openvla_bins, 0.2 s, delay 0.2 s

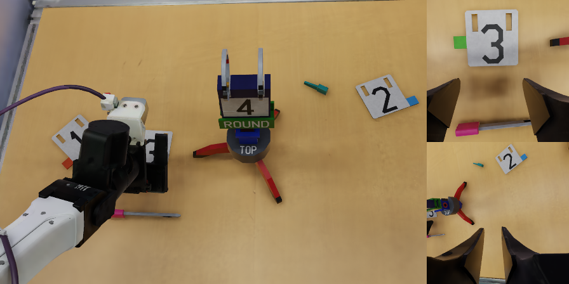R 328 -32 582, -4 -40 91, 93 31 18, 24. L -135 46 891, 16 -30 94, 99 6 -15, 83. Camera 854, -10 -43 -90

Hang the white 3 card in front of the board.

128 128 128 128 128 128 76 128 129 129 127 128 128 254
